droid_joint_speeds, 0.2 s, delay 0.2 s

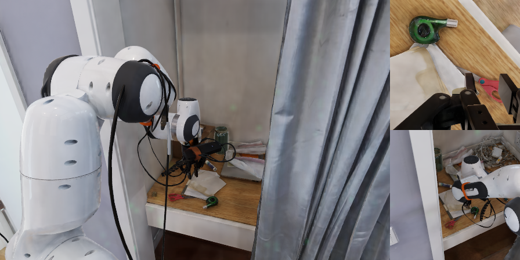R joints 5 15 8 -122 -5 138 -46, 561 127 178, 3 -2 -100, -89 45 -3, 30. Camera -70 -336 767, 74 52 -43, 57 -82 -2

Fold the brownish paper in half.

[-0.03, 0.32, 0.04, 0.26, -0.05, 0.04, -0.37, 0.72]
